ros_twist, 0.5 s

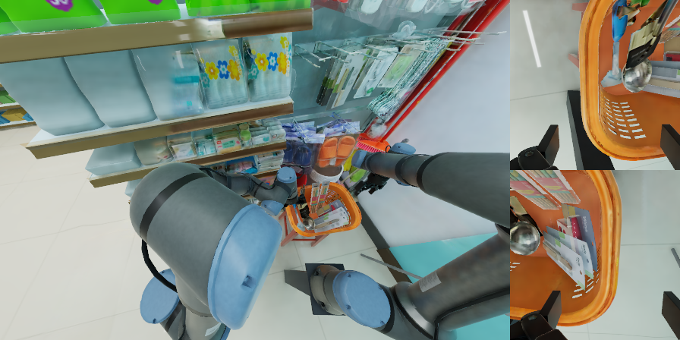R 413 -589 841, -23 6 -97, 15 -98 -10, 87. L 338 -185 817, -11 -26 -96, 15 -96 24, 88. Camera 67 11 1597, 56 2 -83, 1 -100 -1

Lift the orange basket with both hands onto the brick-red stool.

finished: true
